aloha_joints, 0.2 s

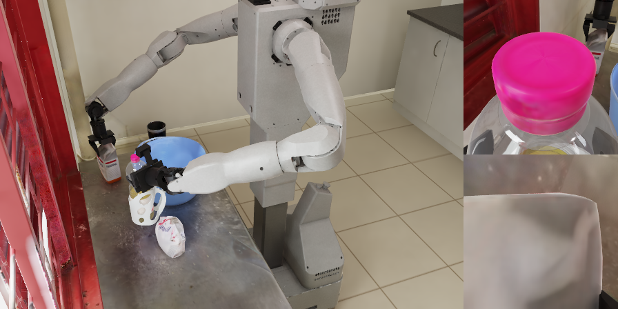R joints -62 -37 89 52 -5 -1 65, 680 -289 127, -7 19 -98, 98 17 -3, 59. L joints 53 70 -74 -95 64 -2 34, 617 254 380, 44 -83 -34, -88 -47 0, 64. Torso joints -148. Base. Head 0 61. Camera 753 1529 1307, -28 -77 -56, -94 34 0
[0.920, 1.229, -1.298, -1.657, 1.118, -0.040, 0.601, 0.71, -1.089, -0.652, 1.556, 0.907, -0.081, -0.018, 1.132, 0.65, -0.148, 0.000, 0.000, 0.000, 0.000, 1.057]

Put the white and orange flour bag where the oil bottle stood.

[0.920, 1.229, -1.298, -1.657, 1.118, -0.040, 0.601, 0.25, -1.092, -0.653, 1.556, 0.907, -0.080, -0.019, 1.130, 0.20, -0.148, 0.000, 0.000, 0.000, 0.000, 1.058]
